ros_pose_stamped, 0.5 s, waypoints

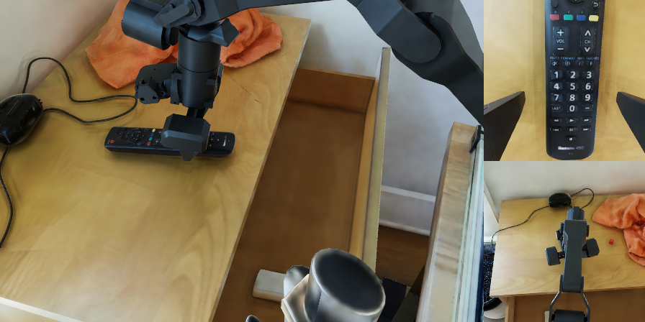R 514 10 37, 14 4 -99, 32 -95 0, 86. Camera 236 430 503, 29 -62 -73, -91 -42 0
pose: {position: {x: 0.5143, y: 0.0103, z: 0.0365}, orientation: {x: -0.984, y: -0.164, z: -0.072, w: 0.010}}
gripper: {position: 0.0860}

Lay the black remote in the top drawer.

pose: {position: {x: 0.5167, y: 0.0111, z: 0.0185}, orientation: {x: -0.983, y: -0.165, z: -0.075, w: 0.008}}
